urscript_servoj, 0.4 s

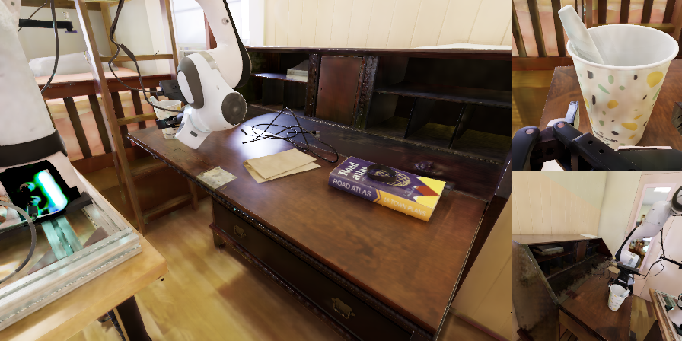R joints -10 24 -12 -144 73 99 11, 374 90 35, 10 95 -29, 99 -10 -1, 83. Camera -31 -639 268, 65 60 -46, 68 -74 -1
servoj([-0.1726, 0.4190, -0.2136, -2.5150, 1.2788, 1.7274, 0.1921])
rq_move(1)

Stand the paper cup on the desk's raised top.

servoj([-0.1258, 0.4383, -0.1601, -2.5265, 1.3661, 1.7716, 0.1638])
rq_move(0)
